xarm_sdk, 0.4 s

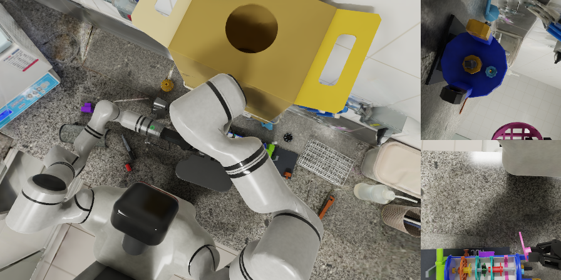R 271 -68 321, -5 -4 -100, -9 100 -4, 21. L 256 -35 166, 5 -100 -3, 37 -1 93, 14. Camera 216 -84 933, 10 4 -99, 41 -91 0
right.set_servo_cartesian([271.4, -67.7, 321.0, -177.9, -2.8, -175.0])
right.set_gripper_position(284)
left.set_servo_cartesian([256.5, -34.9, 165.8, 91.7, 21.9, 3.3])
left.set_gripper_position(194)

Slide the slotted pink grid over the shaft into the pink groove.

right.set_servo_cartesian([269.9, -66.3, 314.6, -178.4, -4.3, -170.2])
right.set_gripper_position(273)
left.set_servo_cartesian([262.9, -46.0, 179.2, 86.5, 20.3, -0.7])
left.set_gripper_position(0)
